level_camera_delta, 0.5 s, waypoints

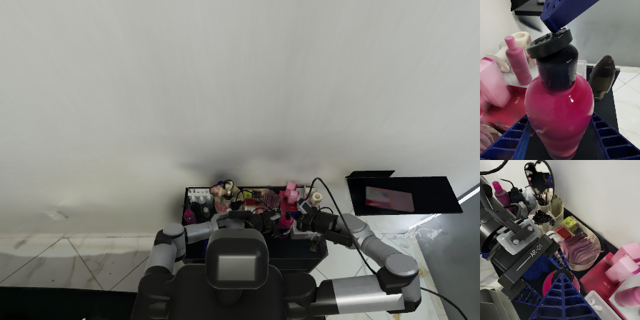R 234 1150 488, -64 57 51, 62 -1 79, 0. L 231 1260 489, 90 38 20, 22 0 -98, 67. Camera 1412, 1 83 56, 100 -1 0

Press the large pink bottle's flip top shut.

R499509497500500500500 L500500500500500500493
